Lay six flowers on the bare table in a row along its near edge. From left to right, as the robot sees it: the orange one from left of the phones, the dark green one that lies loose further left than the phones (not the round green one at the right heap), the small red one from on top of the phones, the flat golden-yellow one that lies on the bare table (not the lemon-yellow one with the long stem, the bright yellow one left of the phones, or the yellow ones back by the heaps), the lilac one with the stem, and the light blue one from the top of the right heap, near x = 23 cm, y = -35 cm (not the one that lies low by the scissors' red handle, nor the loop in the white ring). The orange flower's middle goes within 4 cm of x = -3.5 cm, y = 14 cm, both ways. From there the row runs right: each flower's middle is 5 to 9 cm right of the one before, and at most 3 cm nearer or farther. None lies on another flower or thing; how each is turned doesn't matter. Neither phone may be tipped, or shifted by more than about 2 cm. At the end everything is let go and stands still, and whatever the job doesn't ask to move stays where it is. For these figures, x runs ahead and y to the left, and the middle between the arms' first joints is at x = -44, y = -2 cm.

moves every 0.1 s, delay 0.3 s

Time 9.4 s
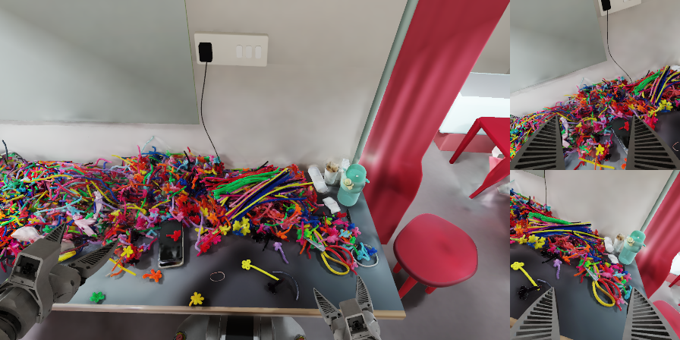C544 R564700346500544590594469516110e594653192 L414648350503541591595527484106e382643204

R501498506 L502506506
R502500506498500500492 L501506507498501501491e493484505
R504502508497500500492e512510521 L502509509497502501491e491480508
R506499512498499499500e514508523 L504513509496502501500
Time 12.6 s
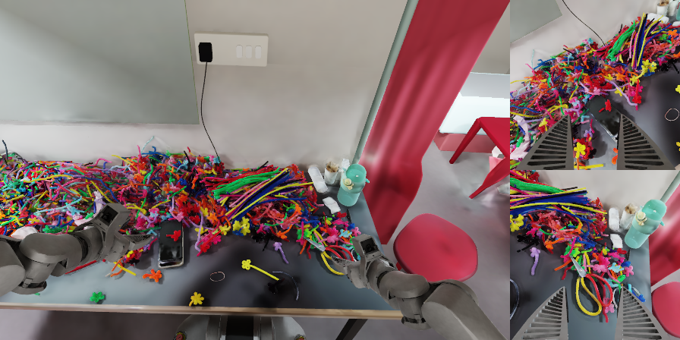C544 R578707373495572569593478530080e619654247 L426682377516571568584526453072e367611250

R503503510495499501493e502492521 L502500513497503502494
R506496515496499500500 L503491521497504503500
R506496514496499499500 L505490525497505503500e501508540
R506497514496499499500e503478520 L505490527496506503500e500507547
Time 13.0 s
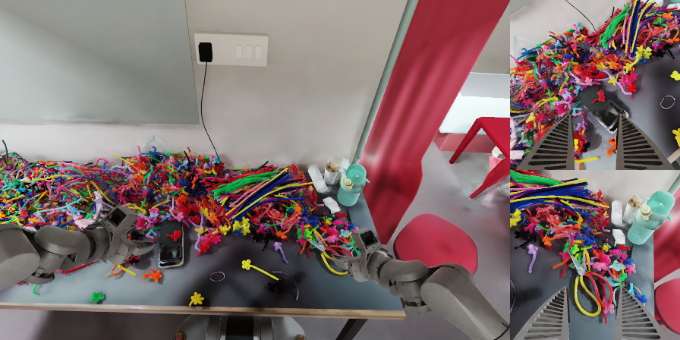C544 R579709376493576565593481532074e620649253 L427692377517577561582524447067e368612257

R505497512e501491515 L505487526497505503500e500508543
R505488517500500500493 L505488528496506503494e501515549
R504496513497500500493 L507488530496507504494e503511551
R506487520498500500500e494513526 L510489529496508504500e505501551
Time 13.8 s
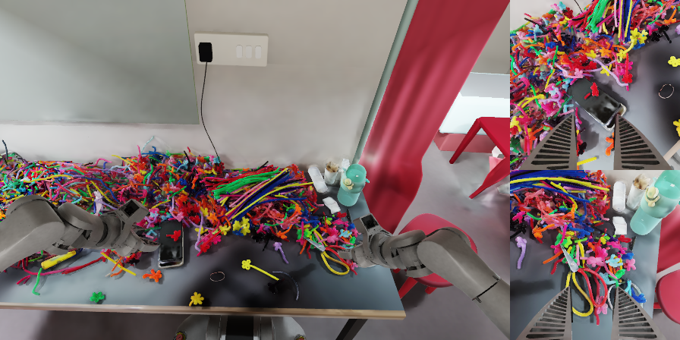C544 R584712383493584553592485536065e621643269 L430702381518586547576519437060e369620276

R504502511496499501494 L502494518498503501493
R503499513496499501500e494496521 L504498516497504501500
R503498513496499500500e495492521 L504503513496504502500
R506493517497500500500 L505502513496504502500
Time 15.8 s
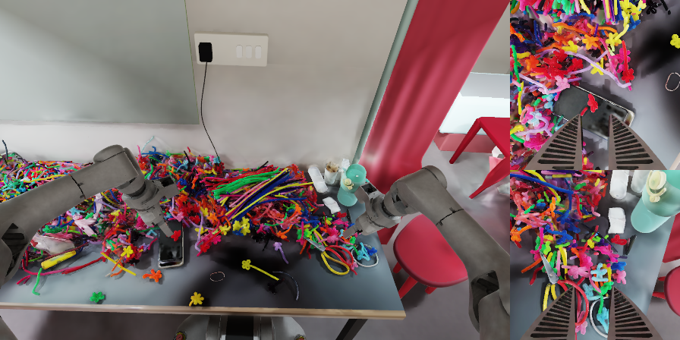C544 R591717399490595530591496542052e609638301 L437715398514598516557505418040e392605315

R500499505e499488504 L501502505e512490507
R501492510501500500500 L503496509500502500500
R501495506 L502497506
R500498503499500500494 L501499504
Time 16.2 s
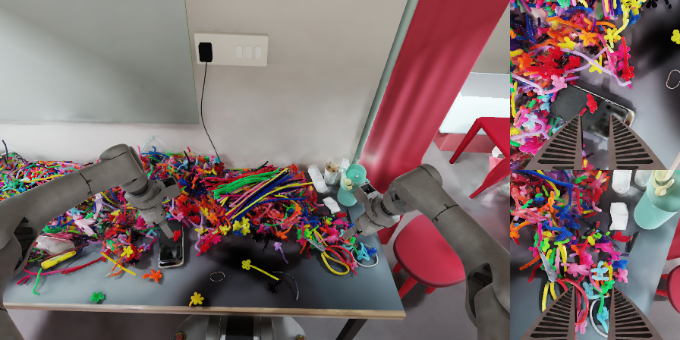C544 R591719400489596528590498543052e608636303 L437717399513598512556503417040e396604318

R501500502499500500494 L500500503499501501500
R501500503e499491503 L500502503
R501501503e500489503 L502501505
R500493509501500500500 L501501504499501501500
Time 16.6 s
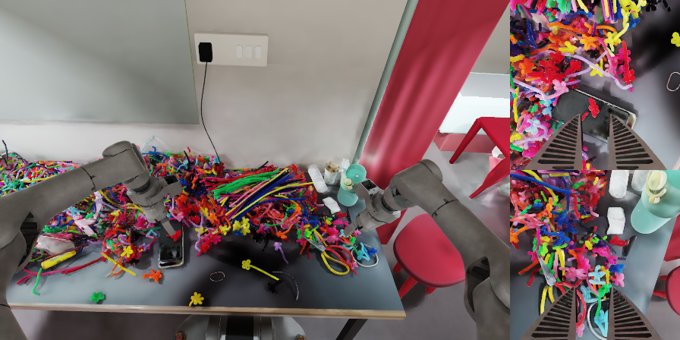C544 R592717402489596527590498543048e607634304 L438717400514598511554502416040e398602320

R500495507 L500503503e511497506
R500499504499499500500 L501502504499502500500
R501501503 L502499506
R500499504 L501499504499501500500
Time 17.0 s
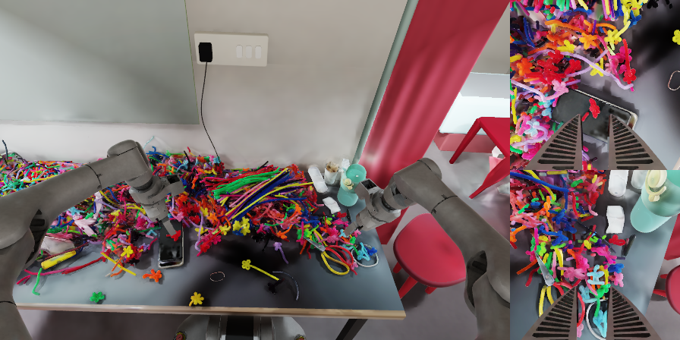C544 R592718402489596526590498543046e607631305 L438718401512599509553501415040e401602322

R500499502 L500500502
Re500493501 L500499503
Re500493501 L500499502
R500494505
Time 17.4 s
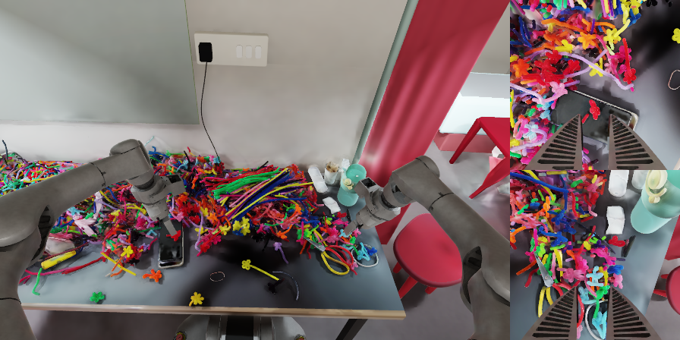C544 R592718403489596525590499543046e606631307 L439719402513599507552499415040e404602323

hold
R501502499
R501502499
hold
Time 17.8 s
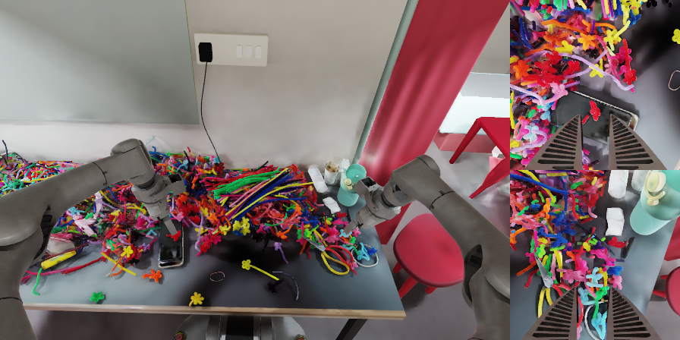C544 R592717404489596526590499543046e606629307 L439719402513599507552499415040e405602324

hold
hold
hold
R499506501499501500500 L500505500
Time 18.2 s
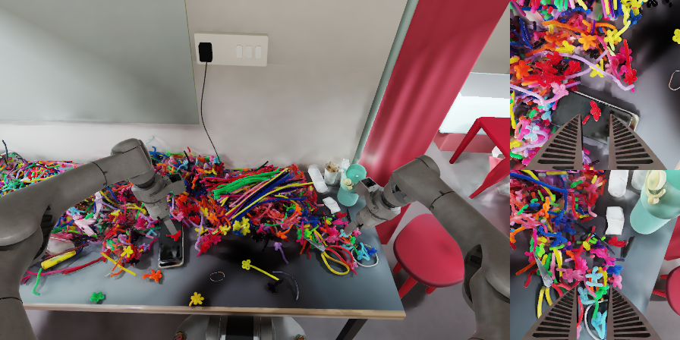C544 R592718403489596525590499543046e606629307 L439719403513599507552500415040e405602324

R499512503 L501511501
R499512501500501500500 L501511500
R499513500 L502512500
R498514501 L503515501
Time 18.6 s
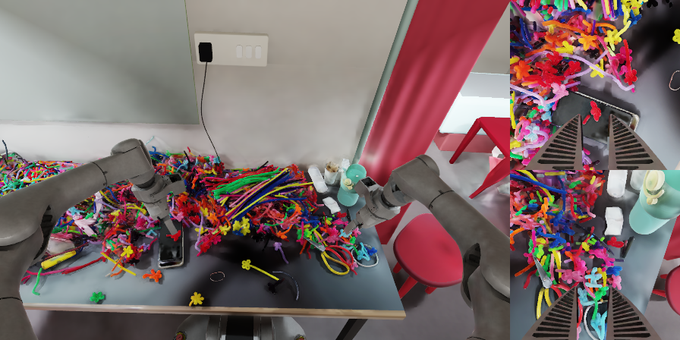C544 R592719404489596525590499543046e606629307 L439720403513599507552500415040e405602324

R497516503 L503517500
R497513502 L503514499
R497513502e497499503 L504513499
R498514502e497500503 L504514500
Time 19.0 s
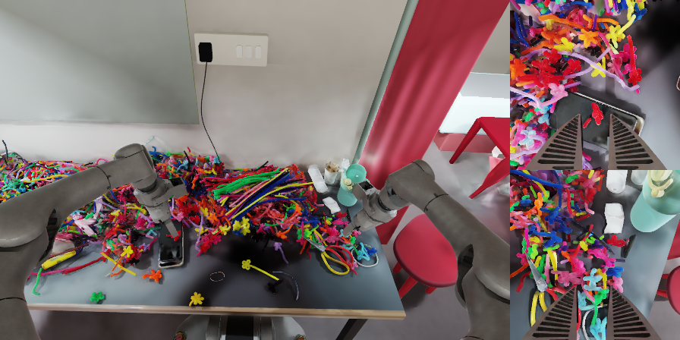C544 R592724405490596526591498542046e605631308 L439724403512599507552500414040e406605325

R499505506 L504513499
R498505503 L503510499
R499505501500500500495 L503506498500500500495
R499503500499500500495 L502503499500500500495
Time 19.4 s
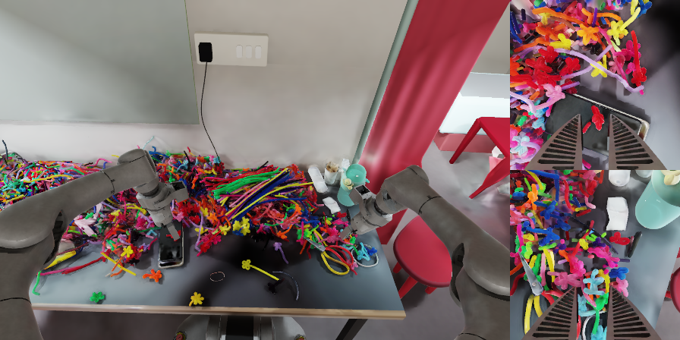C544 R591729406490596525591499542046e603632309 L439729404512599507552500414040e407607326

R500502499499500500495 L503502498500500499495
R500501499500500500495 L502502498499499499495
R502501498500500500495 L501502497499499500495
R501502498500500500495 L502502497499500500495
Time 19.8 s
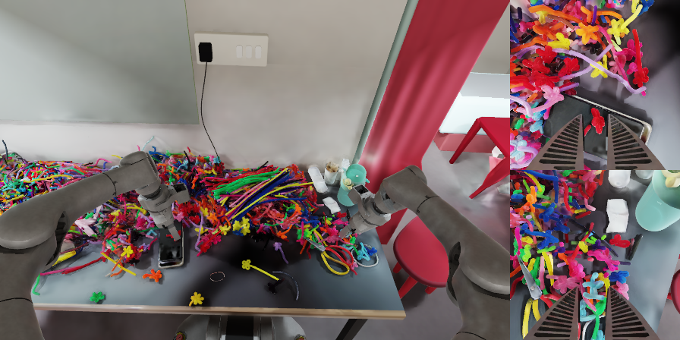C544 R591730407489596525591499542041e602633310 L440730404512599508551501414035e408608326

R500501499500500500495 L501502498500500500495
R500500500500500500495 L500501499500500500495
R500500500500500500495 L500500499500500500495
R500500500500500500495 L500500500500500500495
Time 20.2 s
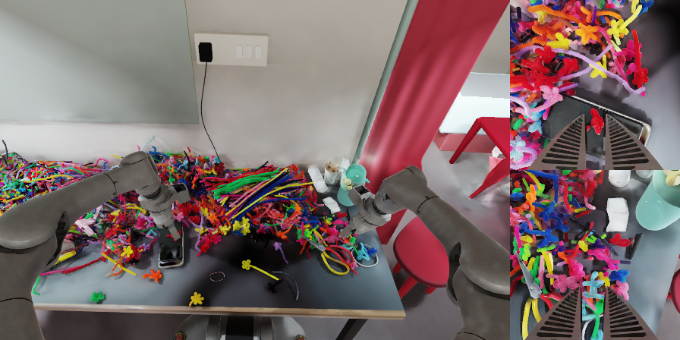C544 R591730406490596525591499542033e603633310 L440731404512599508552500414026e408609326

R500500500500500500495 L499500500500500500495
R500500500500500500495 L499500500500500500495
R500500500500500500495 L500500500500500500495
R500500500500500500508 L500500500500500500495
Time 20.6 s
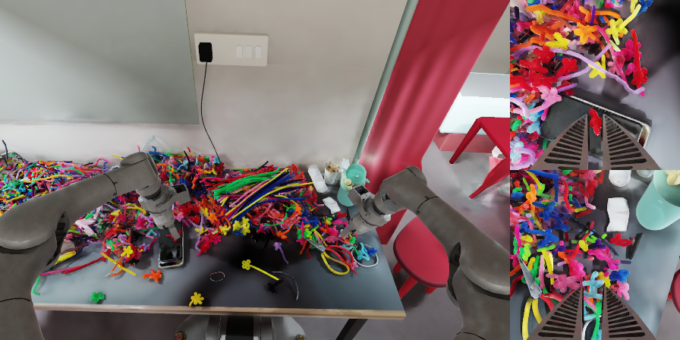C544 R591730406489596525591499542029e603633309 L440731404512599508551500414018e408609326

L500500500500500500495
L500500500500500500495
L500500500500500500495
L500500500500500500495
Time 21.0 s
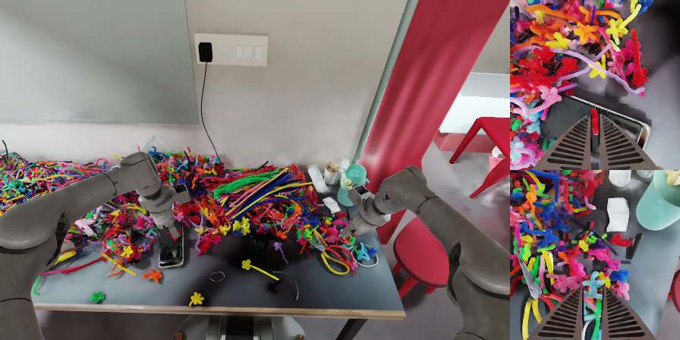C544 R591730406489596525591499542028e603633309 L440731404512599508551500414010e408609326

L500500500500500500495
R500494500 L500493500500500500508
R500487500 L500487500
R500466501 L500467501
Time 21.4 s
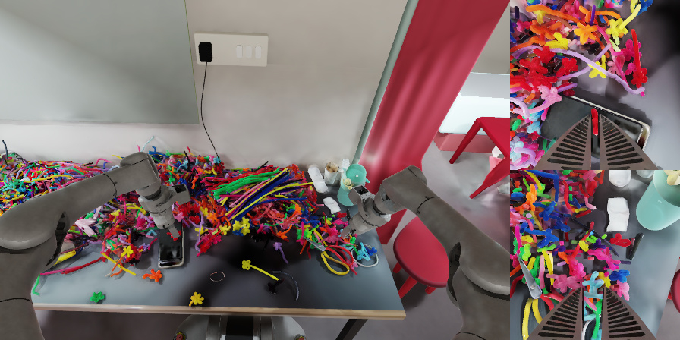C544 R591730406489596525591499542028e603633309 L440731404512599508551500414009e407608326

R501449502 L499451501
R501464503 L499464504
R501486502 L498485505
R501498499 L498498502
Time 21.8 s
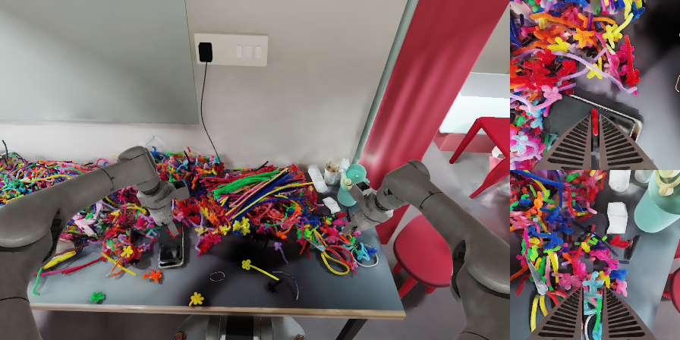C544 R591722406489596525591499542028e603630310 L441723402513599506552499414009e407605325

L498499501
L498499501
L498499501
hold
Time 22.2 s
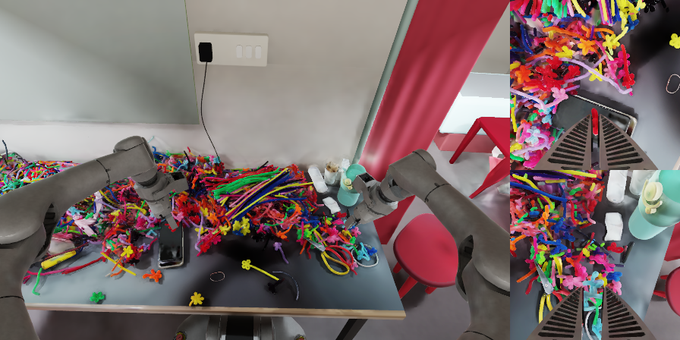C544 R591716407489596525591499542028e604627310 L441717403513599507552500414009e406601324

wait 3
L506500499500503500500e501499500
L524500494501514501500e502497500
L549501484503528501500e503495500
L569503468503540500500e503492500
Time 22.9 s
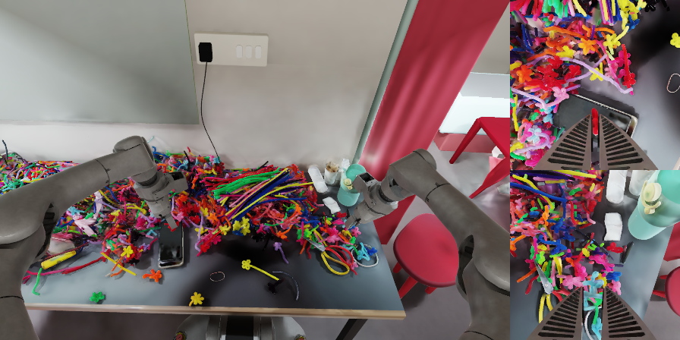C544 R591716406489596525591499542028e604626310 L440717403512599507551500414009e406601324

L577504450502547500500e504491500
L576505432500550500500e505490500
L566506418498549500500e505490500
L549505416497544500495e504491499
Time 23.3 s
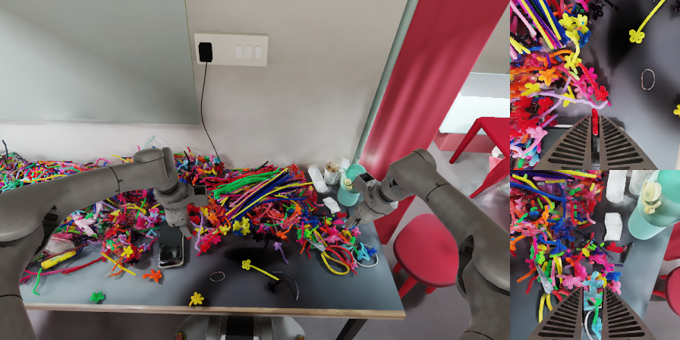C544 R591716406489596525591499542028e604626310 L459719393513599505511504401009e407599324

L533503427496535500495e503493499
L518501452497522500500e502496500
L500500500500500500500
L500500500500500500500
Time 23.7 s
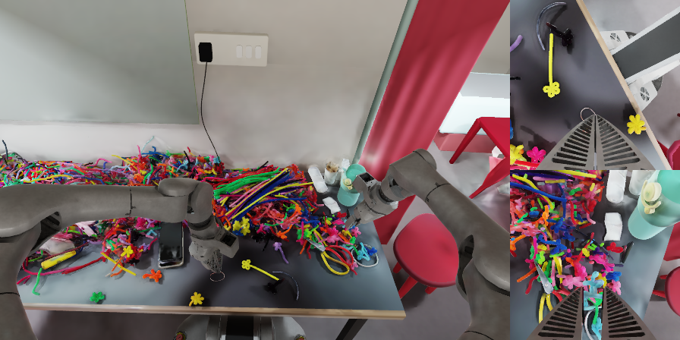C544 R591716406489596525591499542028e604626310 L481721360512599494449501414000e409595324

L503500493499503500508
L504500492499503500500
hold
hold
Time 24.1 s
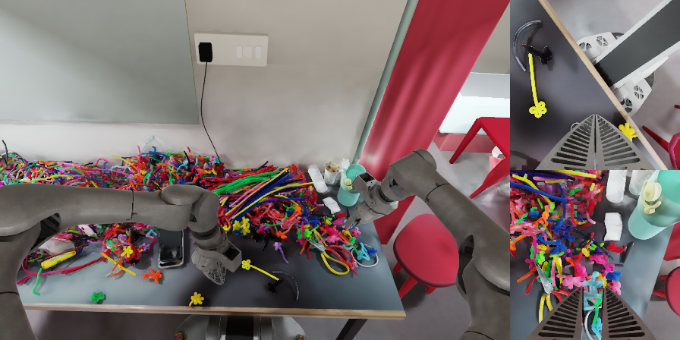C544 R591716406489596525591499542028e604626310 L483722354511599492441500420000e409595324

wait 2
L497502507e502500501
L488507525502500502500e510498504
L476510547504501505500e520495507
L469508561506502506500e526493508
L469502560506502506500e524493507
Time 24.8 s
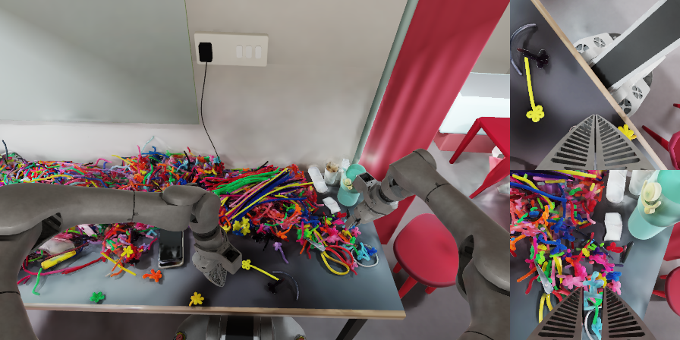C544 R591716406489596525591499542028e604626310 L482723355510599492439499421000e411594324

L479497544505501504500e517495504
L491497520503501502500e508498502
L499499505
hold
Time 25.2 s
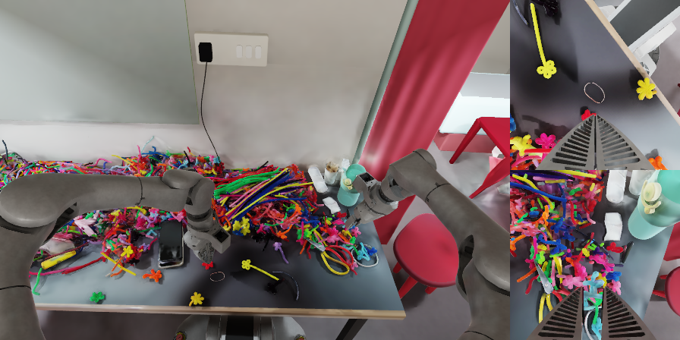C544 R591716406489596525591499542028e604626310 L470726376502600498438499421000e418592327

hold
hold
L501501501500500500540
L501503501500500500540
L500504501500500500528
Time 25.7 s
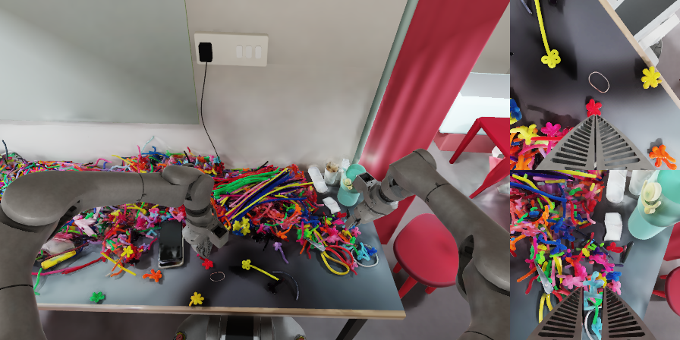C544 R591716406489596525591499542028e604626310 L469726379500600500438500422000e420592327

L500505500500500500510
L500505500
L500506500e506498501
L500506500e507498501
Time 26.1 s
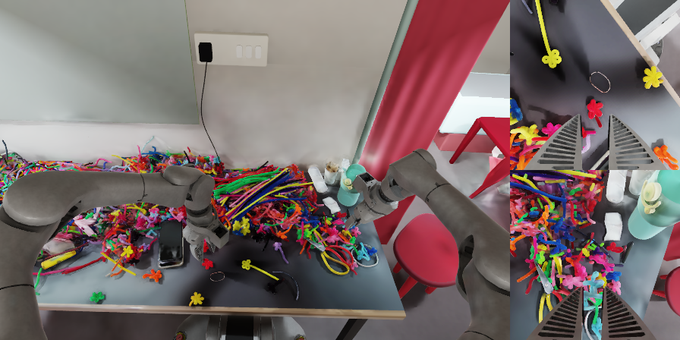C544 R591716406489596525591499542028e604626310 L469726379500600500438500422043e421592327

L502502500
L502502500
L501503499
L501504499
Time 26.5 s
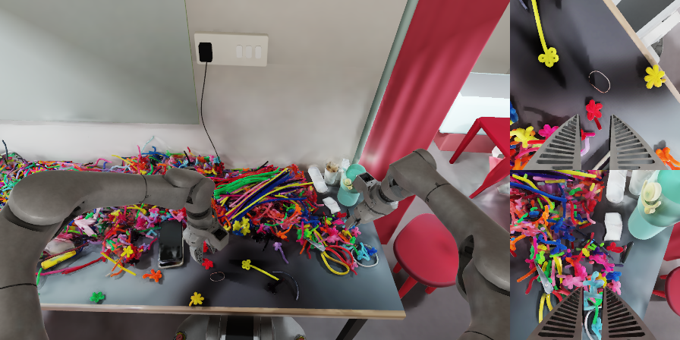C544 R591716406489596525591499542028e604626310 L469729379500600500437500422045e422592328

L501505499
L501505499
L501505499
L501505499
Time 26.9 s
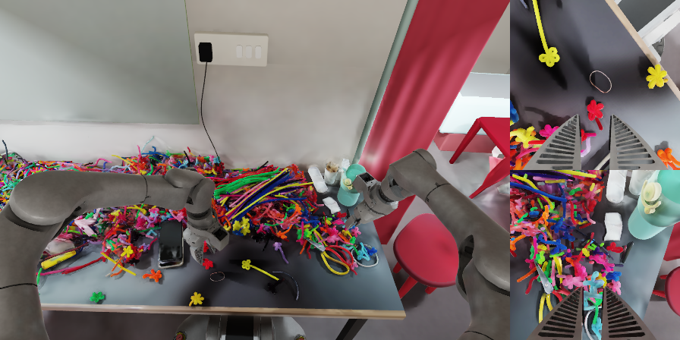C544 R591716406489596525591499542028e604626310 L469729380500600501437500422045e422593328

L500505498
L500505498e505499501
L500506499e506499501
L503501501
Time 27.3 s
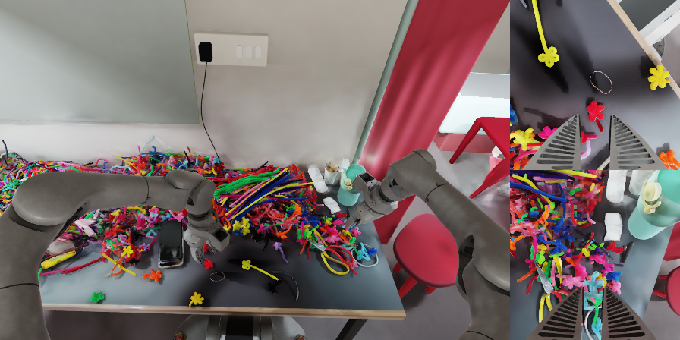C544 R591716406489596525591499542028e604626310 L469730380500600500437500422045e423593328

L502502500
L501503500
L501504499
L501505498
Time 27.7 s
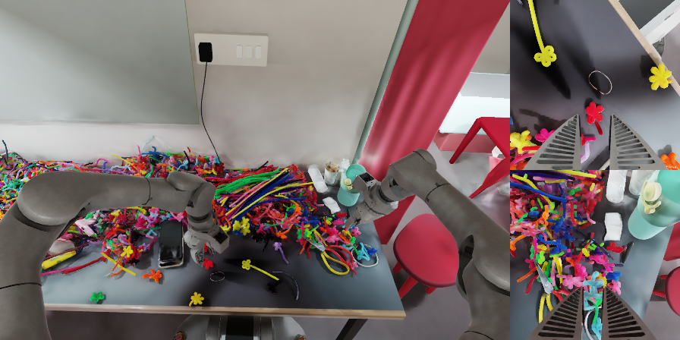C544 R591716406489596525591499542028e604626310 L469732379500600500437500422045e424593328

L500505498
L500504499
L500505499
L501505499
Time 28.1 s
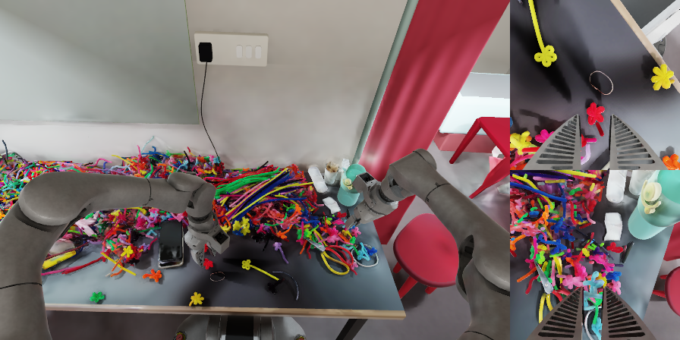C544 R591716406489596525591499542028e604626310 L469733380500600500437500422045e425594329

L500505499
L500504499
L500505499
L500505500
